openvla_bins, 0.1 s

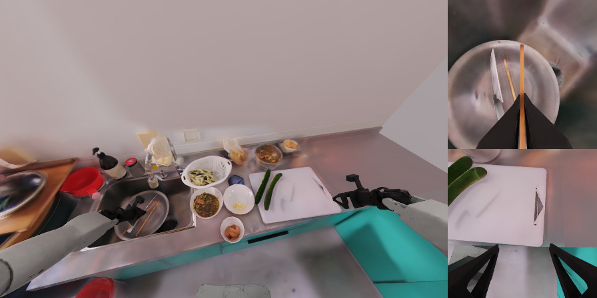R 595 242 682, -11 29 95, 98 -15 16, 89. L -484 386 825, 28 30 91, 84 38 -38, 6. Base. Camera 998, 0 -72 -69

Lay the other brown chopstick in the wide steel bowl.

128 128 128 128 128 128 252 124 134 138 128 122 122 0 128 128 128
